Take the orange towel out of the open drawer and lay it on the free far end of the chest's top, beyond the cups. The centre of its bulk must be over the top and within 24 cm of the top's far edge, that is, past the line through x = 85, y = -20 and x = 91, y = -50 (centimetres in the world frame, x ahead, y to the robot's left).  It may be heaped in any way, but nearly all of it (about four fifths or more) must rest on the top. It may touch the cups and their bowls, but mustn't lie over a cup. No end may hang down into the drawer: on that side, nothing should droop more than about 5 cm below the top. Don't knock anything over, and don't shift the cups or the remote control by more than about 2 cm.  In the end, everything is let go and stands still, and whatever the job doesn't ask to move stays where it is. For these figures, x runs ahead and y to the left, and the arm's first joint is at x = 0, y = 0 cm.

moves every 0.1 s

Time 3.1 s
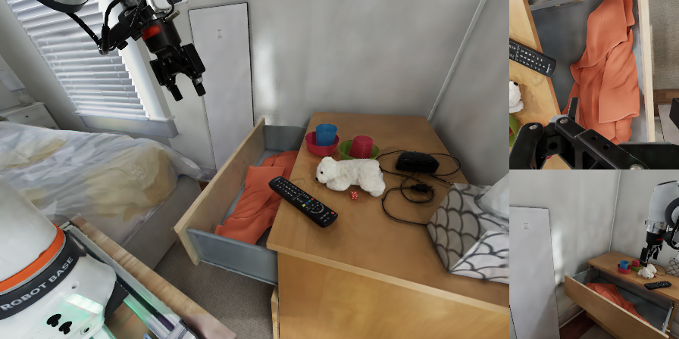C537 R454540379522597494417522551089e389439280

R505509504501504501460
R510518508501508501460
R517529514502513502460
R524538518503516503467
R528542521503518503476
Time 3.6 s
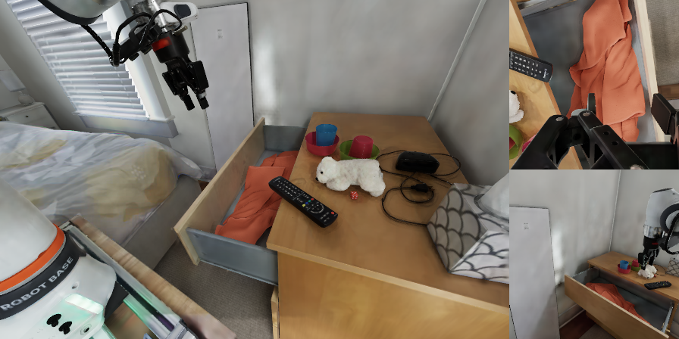C537 R456546381521598494421520558059e391438285

R530542523502519503485
R531541525502519503495
R531540527502519503500
R532540527502519502500
R532540527502519502500
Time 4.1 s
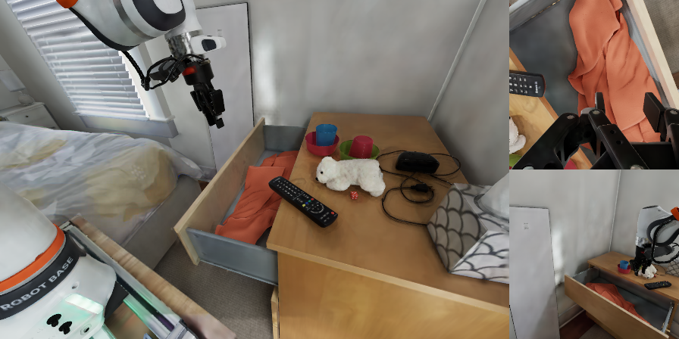C537 R464563387514599494437514577045e404438302

R532540527502519502500
R533541527502519502500
R534541526503519502500
R534541526503518502500
R534542525502518502500
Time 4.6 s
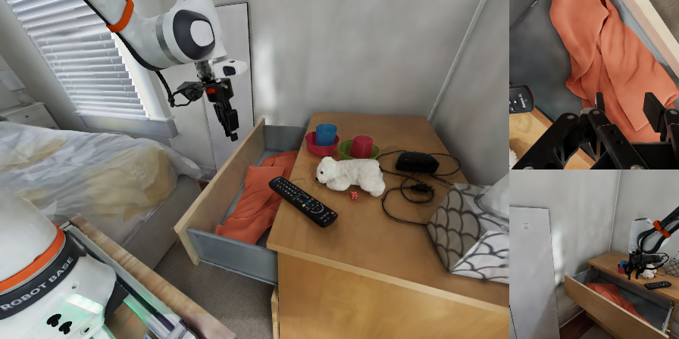C537 R472577395509599494455509589045e417443316

R534542526502519502500
R533542526502519502500
R533543527503519502500
R532543527503519502500
R532543527503519502500
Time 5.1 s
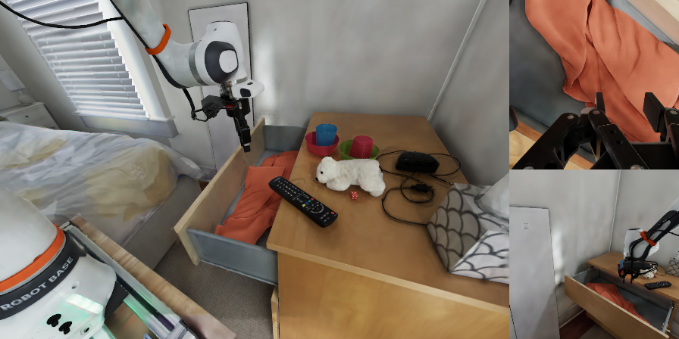C537 R481592401506600495475506597045e429452328

R530544527503518503500
R529545527503517503500
R528545527503516502500
R526547526503514502500
R525548525503513502500
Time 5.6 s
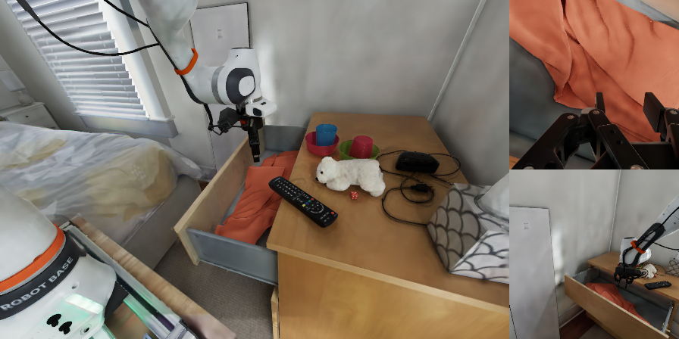C537 R488607408502600497493503600045e438463338

R523548525502512502500
R519535520502509501500
R518536521502507500500
R517537521502507500500
R517542522501507500500
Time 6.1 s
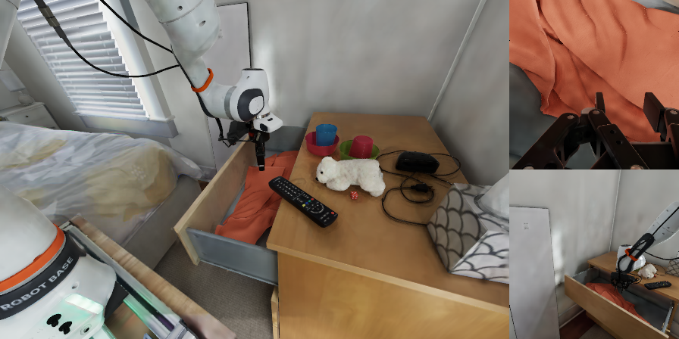C537 R492621413500600499502501600045e445475345

R515535519501505500500
R514538519501504500500
R513541520501503499500
R513544521501503499500
R512538519
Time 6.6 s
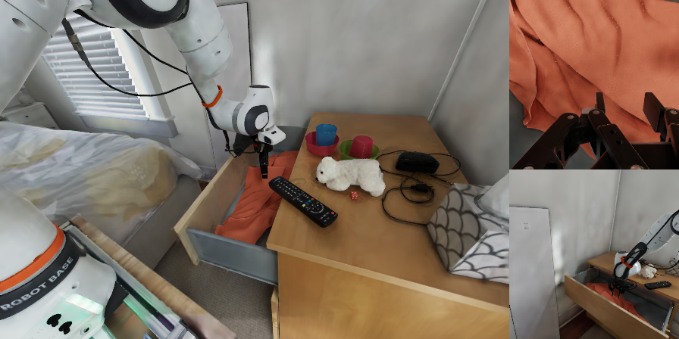C537 R495635418499600499504501600045e448487349

R512535518
R512531517
R511526516
R511523514
R510520513
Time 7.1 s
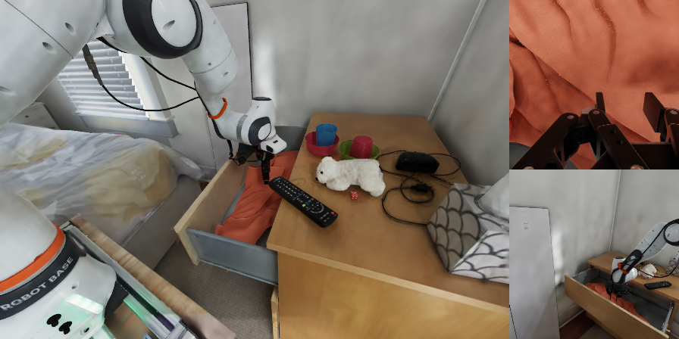C537 R496644421499600499504501600045e450496353

R509517511
R508514510
R508513510
R508512509
R508512509
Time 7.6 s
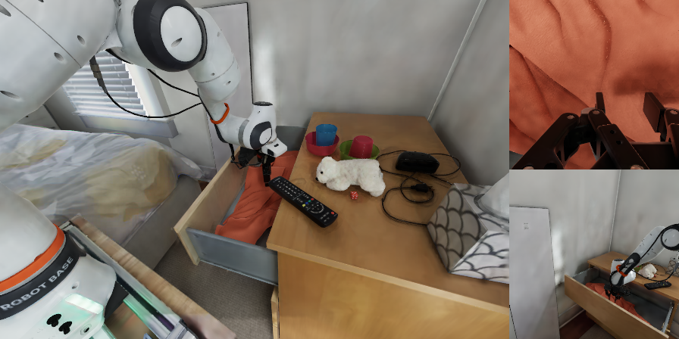C537 R497649422499600500504500600045e451501354

R507509508
R506507506
R506504505
R506502505
R506502505
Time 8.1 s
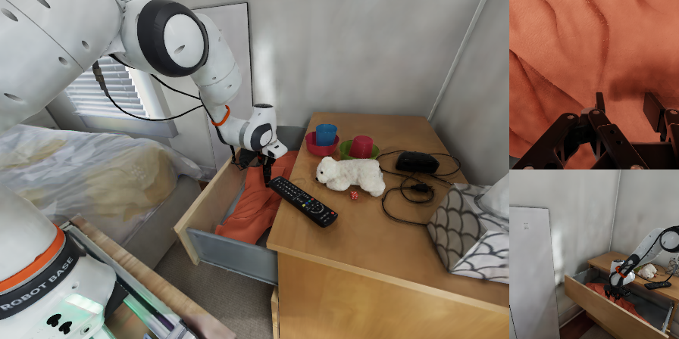C537 R497651423499600500505500600045e451504354

R505502504
R504502503
R502502502
hold
hold
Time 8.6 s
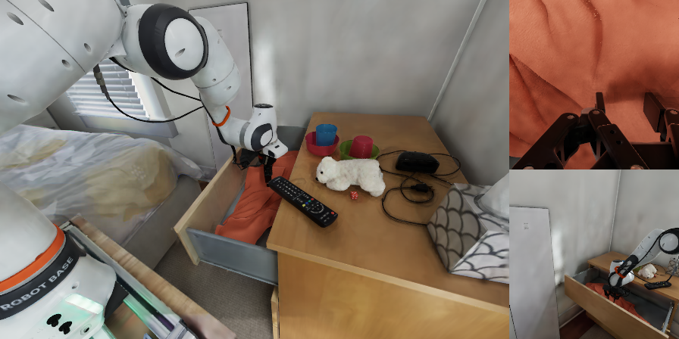C537 R498651425501600501506499600045e450505355

R500499498
R499499498
R499499498
R499499499
hold
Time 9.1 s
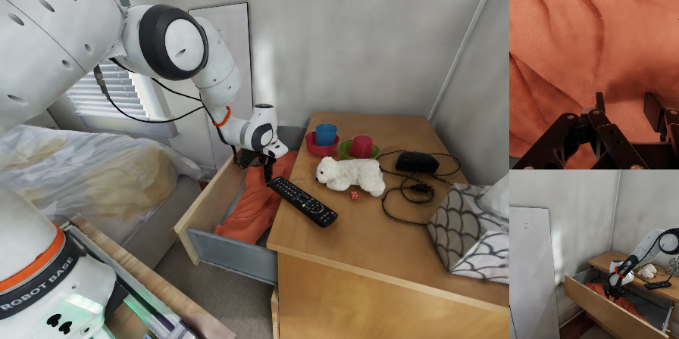C537 R498651425500600500506500600045e450506355

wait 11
R501501500
R502504501
R502505501
R503508502
R504511503500501500500
R505512504
R506514504
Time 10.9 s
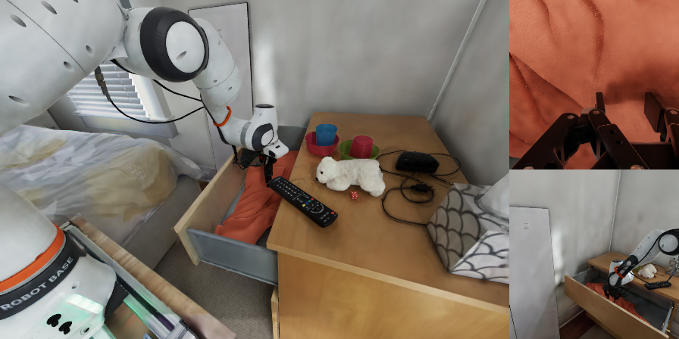C537 R499652425500600499506501600045e450507355

R506516504
R506515504
R506516504
R506516503
R505515503
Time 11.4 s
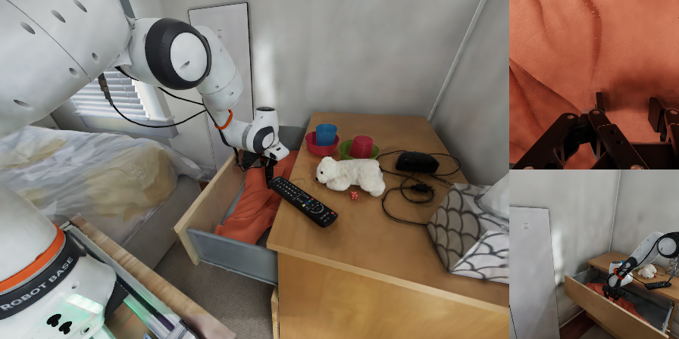C537 R499655425500600499507501600045e450510356

R505515503
R505516502
R505515502
R504516502
R504516502
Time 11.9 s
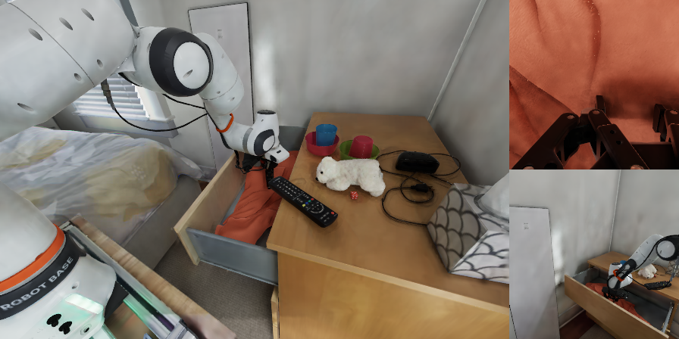C537 R500658425500600499507501600045e451513356

R504515502
R504516502
R504517502
R504517502
R500500500500500500500
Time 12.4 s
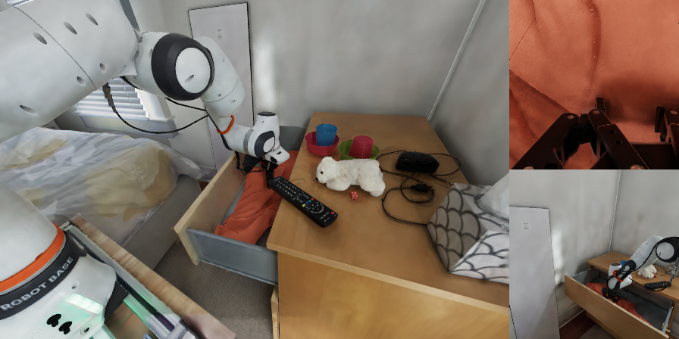C537 R500659426499600499507501600045e451515356

hold
hold
hold
hold
R500501500500500500460
R500502500500500500460
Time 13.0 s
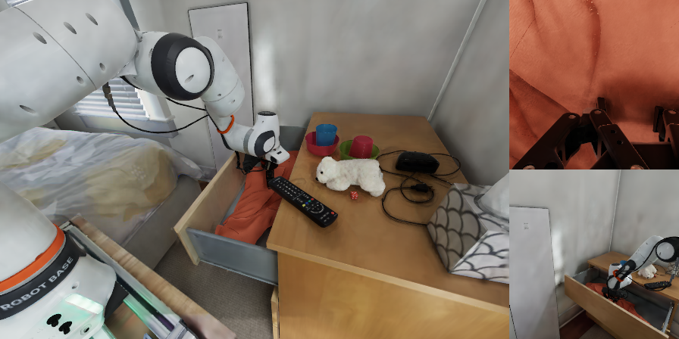C537 R500659426499600499507501600038e451514356

R500502499500500500460
R499503499500500500467
R499503498500500500476
R499504498500500500486
R499503499500500500490
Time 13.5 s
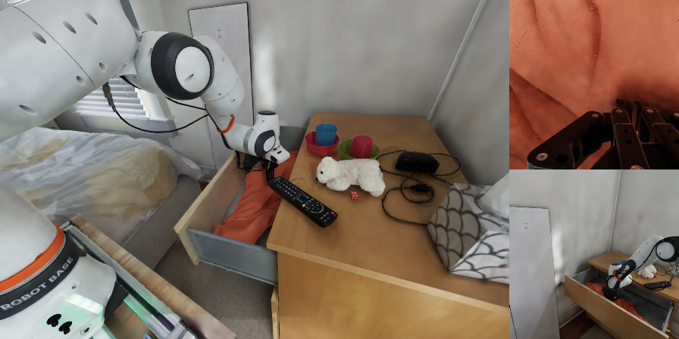C537 R500659426499600499507501600010e451514356

R499503499500500500490
R499503499500500500490
R499503499
R499503499
R499503499
R499503499
R499503499
R499503499
R499504499
R499504499
R500500500
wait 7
R501489500
R501478500
R503457501
R504436501
R505420502500503499491
R504411501500505499491
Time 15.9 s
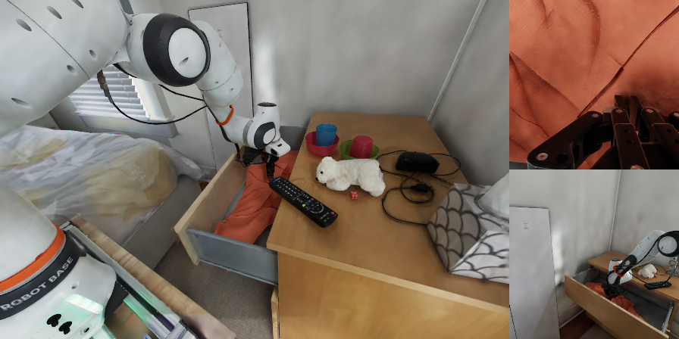C537 R501649428500600501509499600010e450507355

R502428497499504500491
R498432496498508500491
R496436496498512500491
R494438500498518500491
R493437504498523500491
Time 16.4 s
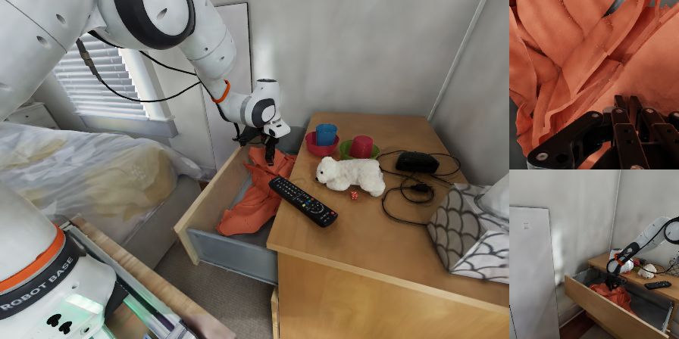C537 R501630430500600501522499598010e447493354

R490439507498526500491
R488441509498527500491
R486445510498528500491
R485448511498529500491
R487446512499526500491
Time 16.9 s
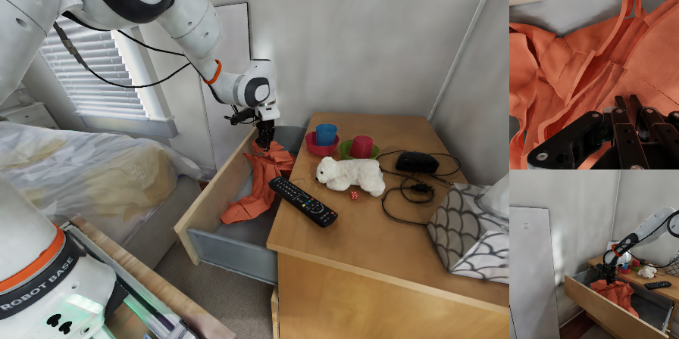C537 R497616435499600500552500585010e441485354

R490443513499524500491
R495434514499519500491
R499426516499515500491
R504416520499510500491
R505432515499506500491
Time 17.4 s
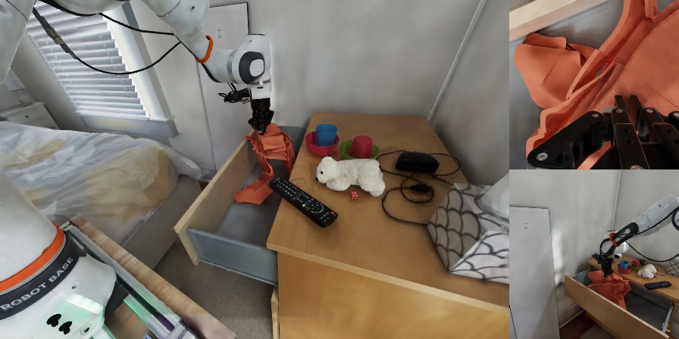C537 R495598441499600500568500574010e436478353

R507428517499503499491
R508425518
R511416522
R510430517
R512427517500499498491
